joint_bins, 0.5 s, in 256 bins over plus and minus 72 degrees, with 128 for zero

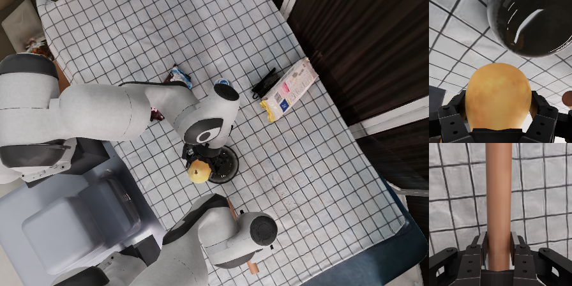R joints 33 4 -37 -151 3 145 46, 388 -280 79, -16 -1 -99, -98 13 15, 25. L joints -31 20 5 -124 -42 119 -80, 377 -70 101, -49 -38 -79, 61 -79 1, 63. Camera 394 -125 1347, 5 8 -100, 87 -50 0

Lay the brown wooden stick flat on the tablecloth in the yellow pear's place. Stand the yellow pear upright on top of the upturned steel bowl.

131 109 134 109 114 124 136 1 132 143 129 152 131 119 125 150
